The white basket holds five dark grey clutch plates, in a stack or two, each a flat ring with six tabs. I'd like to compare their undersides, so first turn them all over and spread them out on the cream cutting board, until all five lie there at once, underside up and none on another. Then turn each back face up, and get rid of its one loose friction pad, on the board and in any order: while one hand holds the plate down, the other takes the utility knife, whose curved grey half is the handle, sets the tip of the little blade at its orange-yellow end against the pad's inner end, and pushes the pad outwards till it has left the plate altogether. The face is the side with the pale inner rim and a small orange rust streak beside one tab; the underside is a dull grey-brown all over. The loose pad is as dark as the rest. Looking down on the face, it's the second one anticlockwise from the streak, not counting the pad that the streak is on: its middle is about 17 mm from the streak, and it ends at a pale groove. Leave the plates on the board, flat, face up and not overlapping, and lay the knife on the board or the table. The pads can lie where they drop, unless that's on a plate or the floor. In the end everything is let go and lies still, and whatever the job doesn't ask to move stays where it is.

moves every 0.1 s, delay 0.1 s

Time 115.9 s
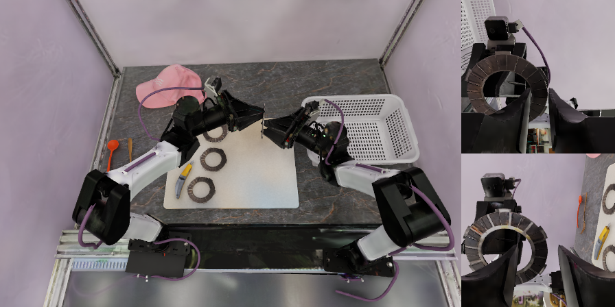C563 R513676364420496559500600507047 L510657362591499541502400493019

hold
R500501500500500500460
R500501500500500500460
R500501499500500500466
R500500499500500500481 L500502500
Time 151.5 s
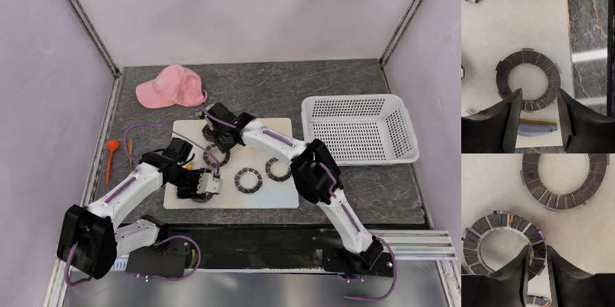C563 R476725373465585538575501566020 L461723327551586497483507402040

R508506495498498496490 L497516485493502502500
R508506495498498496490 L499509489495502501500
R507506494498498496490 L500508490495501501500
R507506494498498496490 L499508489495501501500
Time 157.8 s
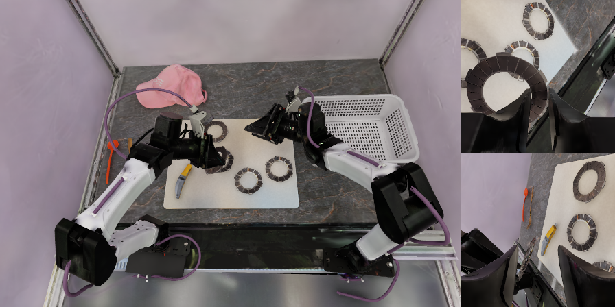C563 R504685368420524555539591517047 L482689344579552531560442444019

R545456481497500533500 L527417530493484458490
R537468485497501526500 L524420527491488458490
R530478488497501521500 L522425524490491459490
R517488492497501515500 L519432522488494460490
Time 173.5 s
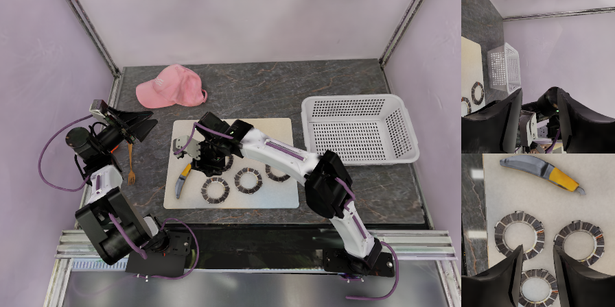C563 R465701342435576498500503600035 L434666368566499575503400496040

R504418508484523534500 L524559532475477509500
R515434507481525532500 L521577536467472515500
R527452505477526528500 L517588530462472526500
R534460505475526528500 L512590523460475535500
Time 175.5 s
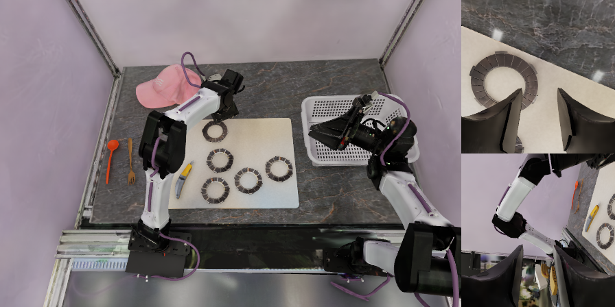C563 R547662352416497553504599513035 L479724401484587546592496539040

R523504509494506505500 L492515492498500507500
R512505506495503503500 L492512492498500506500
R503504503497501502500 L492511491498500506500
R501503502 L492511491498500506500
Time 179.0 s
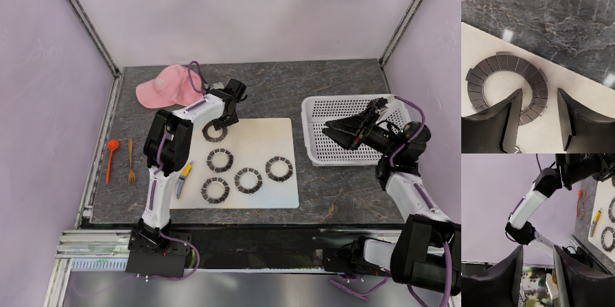C563 R553663354419496558501600508035 L477731399478587545592502540032

L499500498499501500476
L500500498499501500482
L500500498499501500482
L500500498499501500482
R489506504500499500512 L500493498
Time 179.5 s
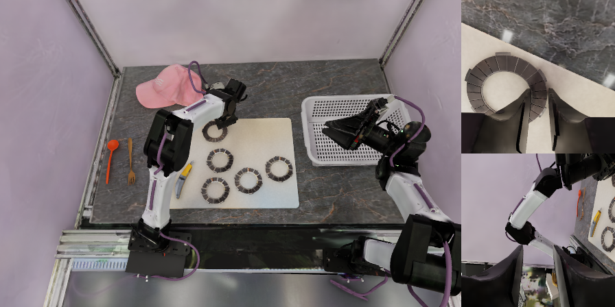C563 R553663354419496558501600508035 L477731399478586545592502540019

R478511508500500500512 L500485498
R465517514501501500509 L501475497500500498490
R459519519504504500500 L503464496500500496490
R454519524506506499500 L511450497504500488490
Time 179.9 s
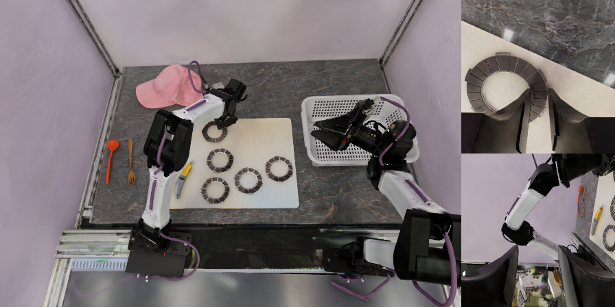C563 R544667356417497556500600504047 L477731399478587544592503540019

R452517528507508499500 L519436499508499479490
R456512525507508499500 L532418502515498466490
R461507522507507499500 L539409502519498456490
R470496516508505500500 L541408496520500449490
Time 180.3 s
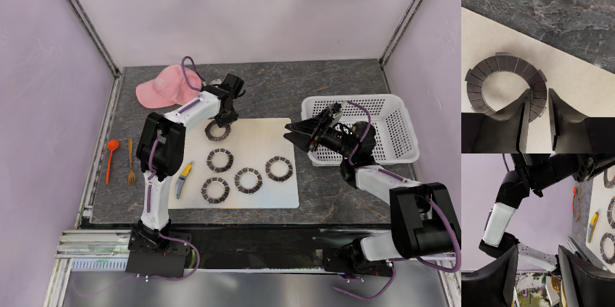C563 R526679361418501557502600500047 L483718395496588547590483539019

R475488511509502501500 L542408494521501444490
R485480509510501501500 L536410487520504445490
R493477508510501502500 L532407484520506447490
R499478507509501501500 L528404480520510449490
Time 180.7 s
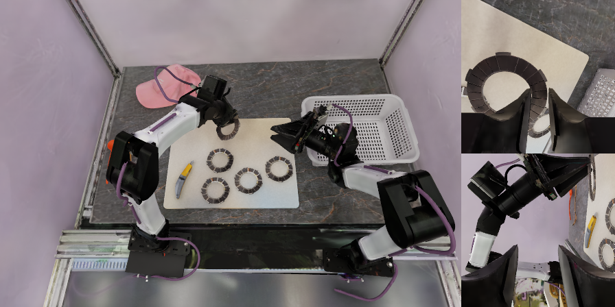C563 R519681362418502557503600500047 L489704389529578556576446536019

R500480506509501501500 L525400477521512450490
R499481505508500501500 L522400471522516451490
R499481505508500501500 L519400466523518453490
R499483504507500501500 L516403463523520456490
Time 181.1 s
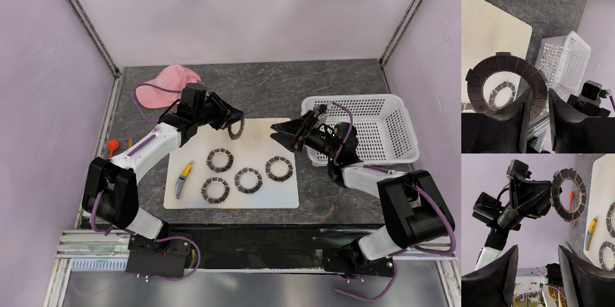C563 R519679364419500558502600503047 L495684378564548560545413522019

R500488501505500501500 L512405461524521459490
R500494500 L510414465523519465490
R500497499 L508424468522517470490
R500498499 L512437473519514477490
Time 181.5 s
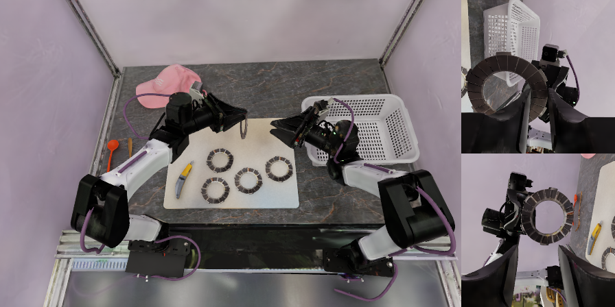C563 R519677364419497558502600507047 L498671371581522554520402509019

L516449476516512482490
L520459481513509487490
L523469484510507491490
L523478486508506493490
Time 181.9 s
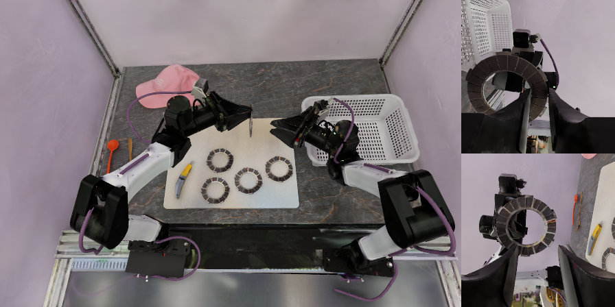C563 R519676364419497558502600508047 L504662365588506547507400499019

L522480488507506495490
L514476492507504494490
L506473497508502494490
L501469501509500493490
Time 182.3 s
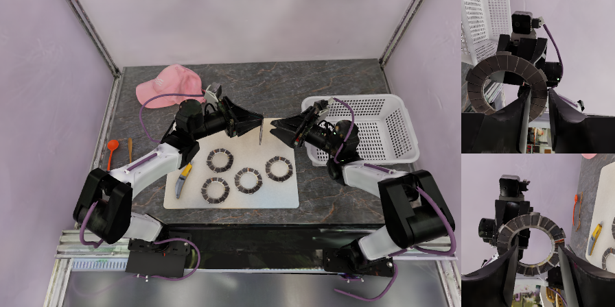C563 R519676364419497558502600508047 L510665361591507540507400502019

L500468502510499493490
L500469502509499494490
L499469502509499494490
L499471501509500494490
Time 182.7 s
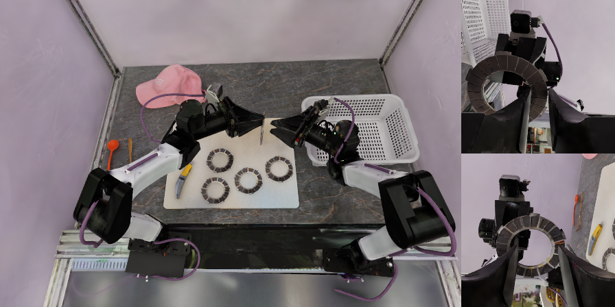C563 R519676364419497558502600508047 L510664361591505541506400500019

L499476500507500495490
L499485499505500497490
L499492499
L498496499
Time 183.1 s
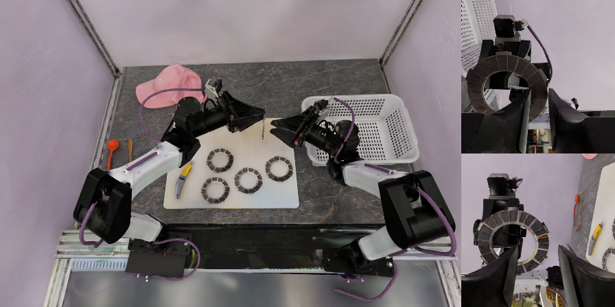C563 R519676364419497558502600508047 L510658362591500541502400494019

L498497498
L499498499
hold
hold
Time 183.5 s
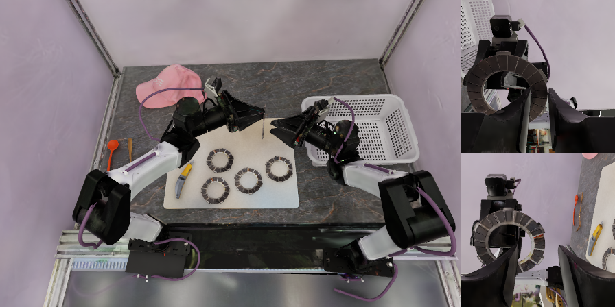C563 R519676364419497558502600508047 L510657362591498541501400493019

L500502500
L500502500
L500502500
L500502500
L500502500
L500502500
L500502500
R496500500 L500502500
R492499500500501501500 L500502500
R487498500
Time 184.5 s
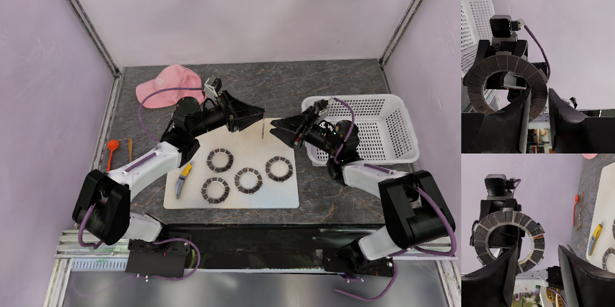C563 R519676364419497558502600508047 L510657362591499541502400493019

R485498502
R488498504
R490498506
R494498508
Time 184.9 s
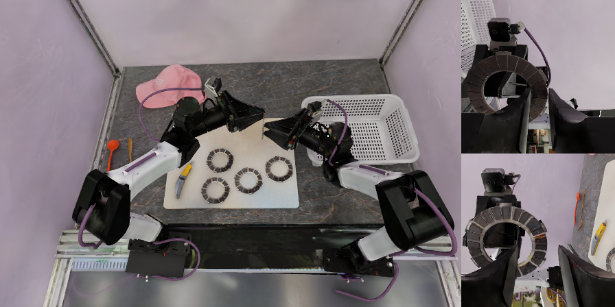C563 R514676362418496558501600508047 L510657362591499541502400493019

R497498508
R498499508
R499500507
R499500507
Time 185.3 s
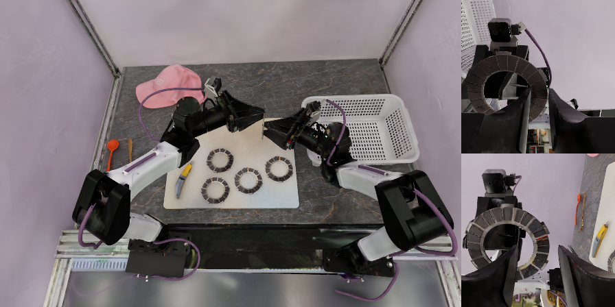C563 R513675363419496558501600508047 L510657362591499541502400493019

R499500507
R499500505
R500500503
hold
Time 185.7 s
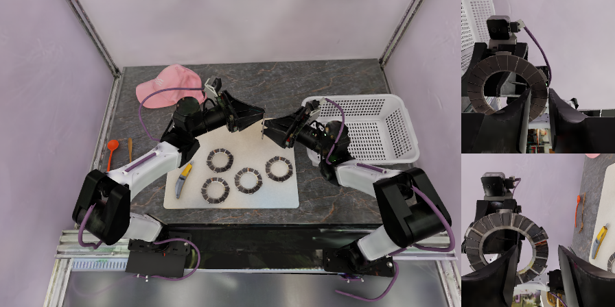C563 R513676364419496559501600508047 L510657362591499541502400493019

hold
hold
R500500501500501500460
R500500500500500500460
R500500500500500500466
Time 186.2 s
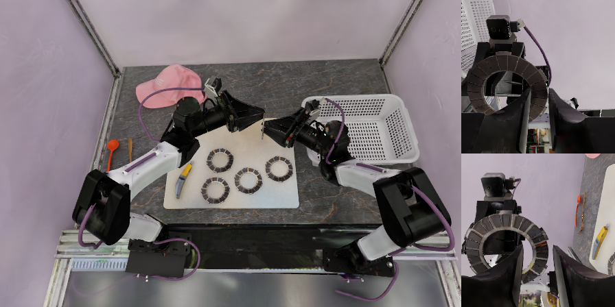C563 R513676364419496559501600508027 L510657362591499541502400493019

R500499500501500500480
R500498500501500500480
R500499500500500500480
L500502500499500500522
L500501500499500500522
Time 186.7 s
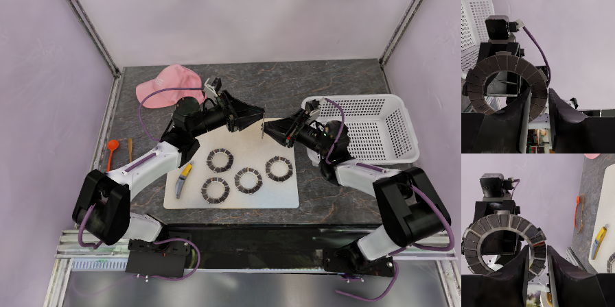C563 R513676364419496559501600508020 L510657362591499541502400493019

L500501500499500500520
hold
hold
hold
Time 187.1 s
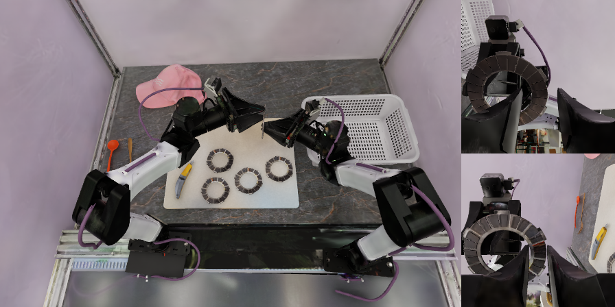C563 R513676364419496559501600508020 L510657362591499541502400493040

hold
R505500500501500499490 L493503500500499501500
R510502499501500498490 L486505501501498502500
R512509500503500491490 L475514499504496507500
R512517501504500485490 L468526496507494512500
R510532501507498472490 L459547493511491522507
R508542502509495463490 L454561492514488529507
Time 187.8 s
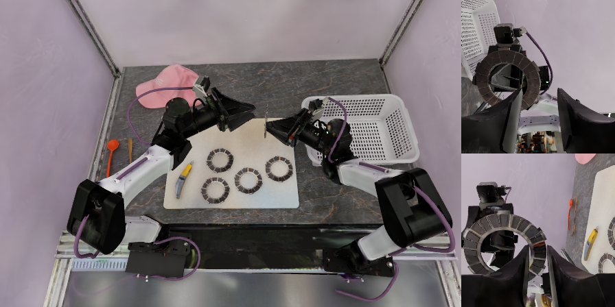C563 R516679366421503561511599510021 L500658362587501549509401485041

R505551501512491454490 L447576490516487538505
R504559498512487448490 L442585488517486545500
R506563494513482445490 L438591485516488551500
R508567491512479444490 L435594483514490555500
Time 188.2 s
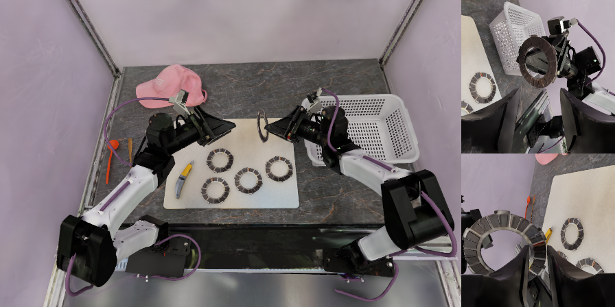C563 R516687370422524558544587523021 L486672358578515561539412472046

R505565490509475447490 L435588482512493554500
R505560490507473451490 L435582481510495552500
R505551491506470455490 L437574481508498550500
R505543492507468458490 L439567482507500548500
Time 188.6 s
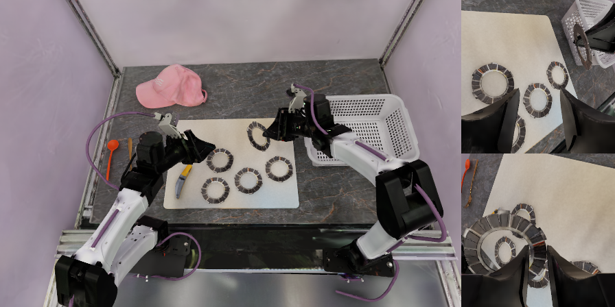C563 R514700372431554547572551547021 L465692353556537574579450465046

R504539491506466461490 L443558487506500544500
R504538490504464463490 L447552491505500540500
R504537490502463465490 L455550492503499534500
R504535491501462466490 L462549493501499528500
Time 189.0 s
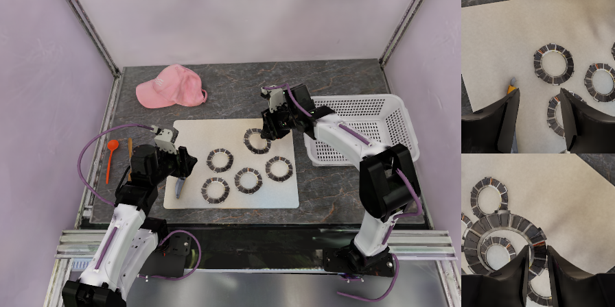C563 R512707375440572534566521572020 L450703351538547579592486464046

R499531497502465471490 L472547493499499520500
R493526503503467476490 L478542496498499514500
R490527506503473482490 L486540493495499509500
R488529507502477486490 L492541490492500506500
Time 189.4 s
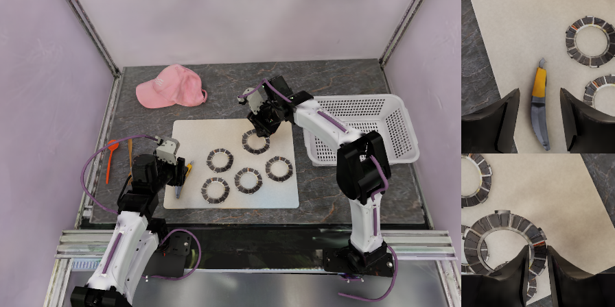C563 R507712380448582525548504588020 L443713349530552580594499466046

R490531503501484490490 L496532491493500504500
R490531501500488493490 L497523493494500502500
R497531491496492494490 L498513497497500501500
R502530486494494495490 L499510498
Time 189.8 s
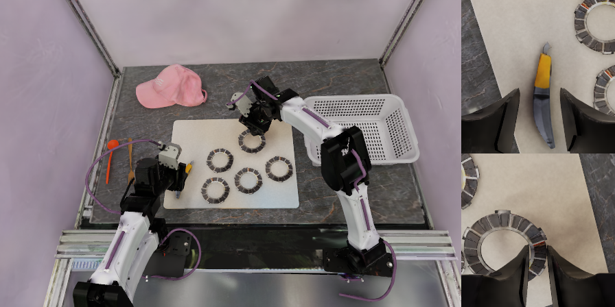C563 R503721384452585521535497593020 L442720347527557577594501466046

R503522486494496496490 L500510498
R503516487495496497490 L500510498
R503514487495496497490 L500509497
R503514487495496497490 L500506498
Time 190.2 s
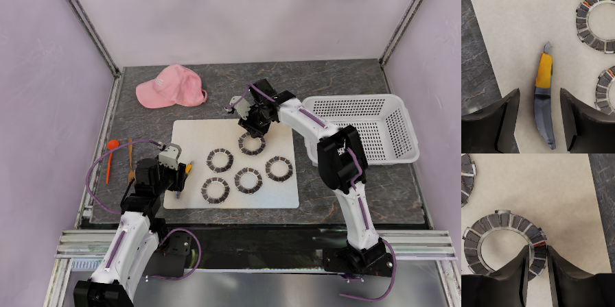C563 R503723384453586520535497594020 L442721347527558577594501466046

R503514487495497497490 L500503499
R503514487495497498490
R503513487495497498490
R503511487495498498490
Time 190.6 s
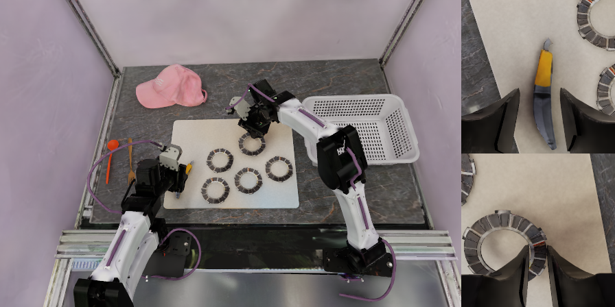C563 R503724384453586519533497594020 L442722346527559576594501466046

R502509489496498498490
R501506492497499499490
R500503495
R500501498
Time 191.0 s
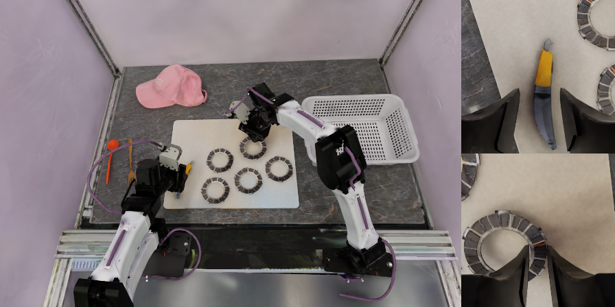C563 R504727381455588516532499595020 L441722346527559576594501466046

hold
hold
hold
hold
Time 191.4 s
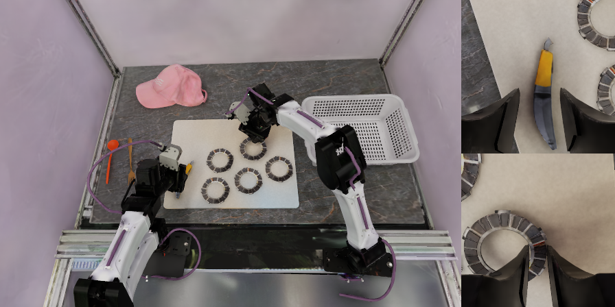C563 R504727381455588515531500595020 L441722346527559576594501466046

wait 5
R500501501 L501503498498499501500
R500504502500500501490 L501506497497497501500
R500507502 L501511496497497501500
R500510502 L499514496497496501500
R500510503 L497514499498495501500
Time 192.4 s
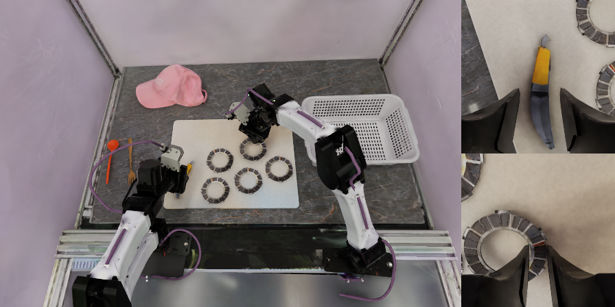C563 R504728380455588514531501595020 L442726345527561574594500465046

R499509505 L498511502500496501500
R499506506 L498506505502497501500
R499504507 L499503505503497500500
R499503506 L499499506503497500500
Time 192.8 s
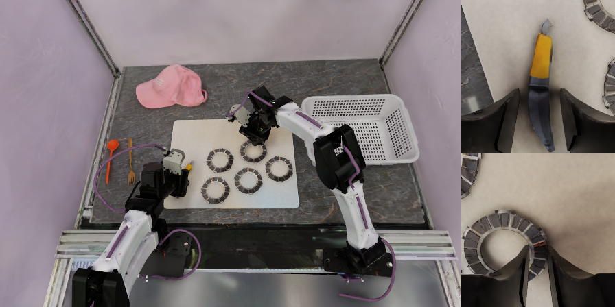C563 R504730379455588513531502595020 L442730344525564573594500467046

R498502506 L499498505503497500500
R498502505 L499498504502498500500
R499502505 L499498503
R499502505 L499498503
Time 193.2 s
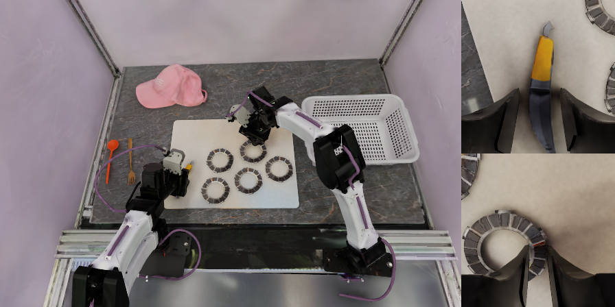C563 R504730380455588514531501595020 L442730345525562574595501468046

R499501505 L500499502
R499500504 L500499502
R499500502
hold
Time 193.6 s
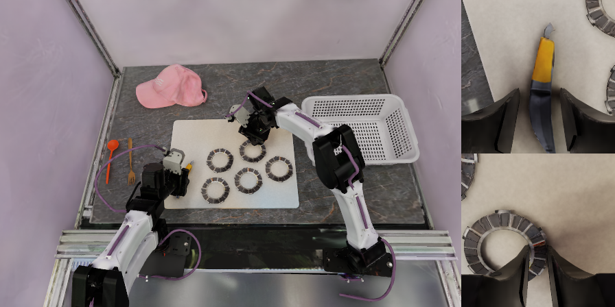C563 R504731380454588514531501595020 L442730345524562575595501468046

R499498501
hold
hold
hold
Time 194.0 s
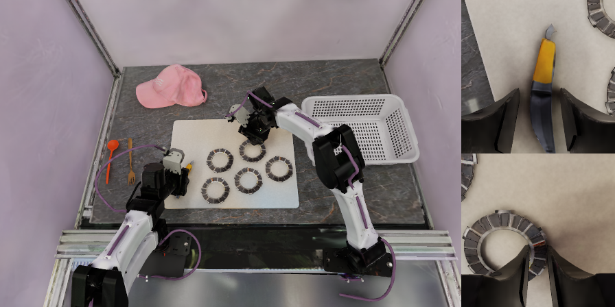C563 R503731381454588515531500595020 L441730345524562575595501469046

R500499500500499500516 L500500500500500500460
R500499500500499500516 L500500500500500500460
R500499500500499500515 L500500500500500500467
L500500500500500500477
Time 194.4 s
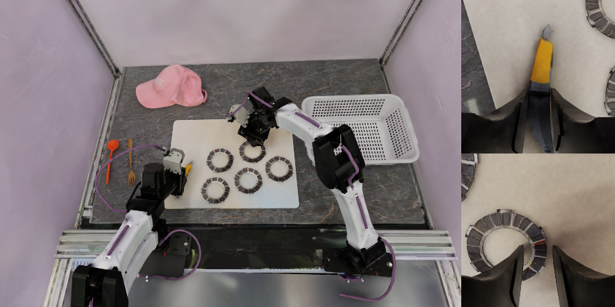C563 R503731381454587515530500595034 L442730345524562575595501469025

L500500500500500500476
L500500500500500500477
hold
R501491500 L500492500
R501484500 L500485500
R498476500501501501500 L501477499497499500490
R495471500503502503500 L502471498494498499490
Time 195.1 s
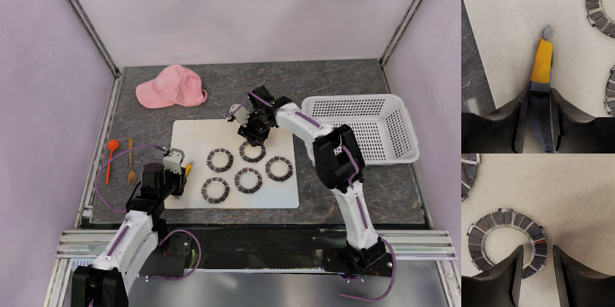C563 R503730381454587514530500595035 L441730345524563574595501469025

R488465502508505508491 L507465499487495496490
R481456506513508513491 L511464498482491494490
R471448508519511520493 L517470493471487494490
R461445509523512526500 L520479485461484494490
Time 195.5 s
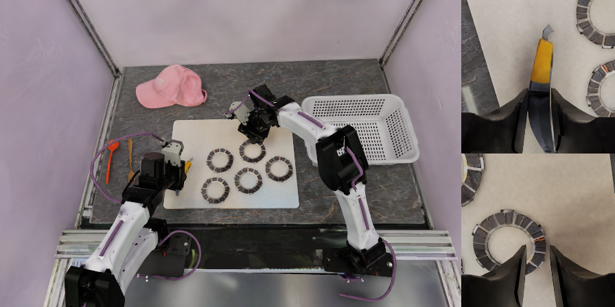C563 R502725381451585519533498594027 L444721345523571567596495473025

R455447507525512530500 L521481481455480497490
R454449505525513533500 L521479479452477500490
R459453500522512533500 L525475491459480503490
R464453496520511533500 L529471503467484504490
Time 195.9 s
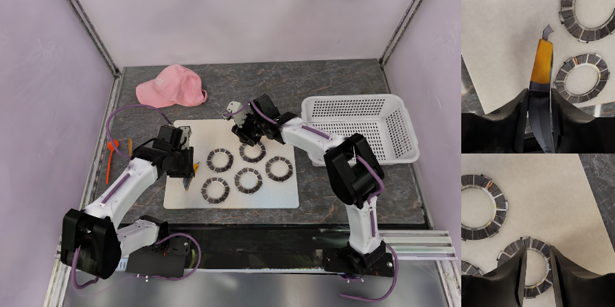C563 R492718378436568536541491591027 L452716344517592534599485492025

R469454492518510533500 L529475514477489504490
R471454489517509533500 L526479518483492503490
R475462484515507530500 L520487517489495502490
R479469482512506527500 L516492515493497502490
